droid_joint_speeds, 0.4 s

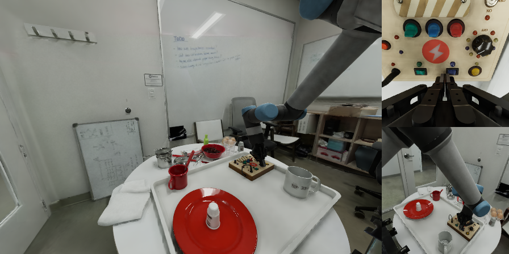R joints -205 -41 93 -123 -100 -25, 557 -163 61, -37 -1 -93, 2 -100 0, 1. Camera 225 436 416, 85 -46 -25, -48 -88 -3

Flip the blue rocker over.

[0.00, 0.00, 0.00, 0.00, 0.00, 0.00, 1.00]
